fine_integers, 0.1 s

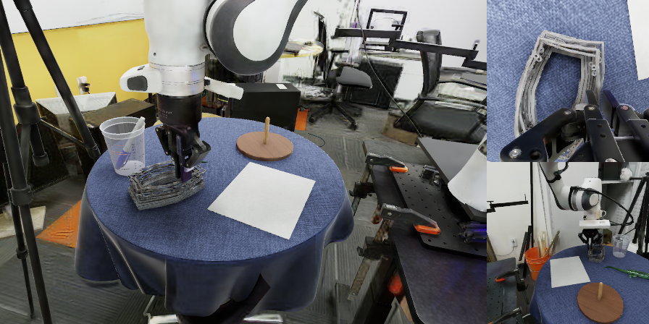R 608 113 60, 0 0 -100, -87 49 0, 14. Camera 413 556 378, 15 -84 -52, -98 -21 6
60808,11348,6042,-15856,27082,-30,1358

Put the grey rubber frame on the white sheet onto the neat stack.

60591,11278,8662,-15896,27114,43,5396
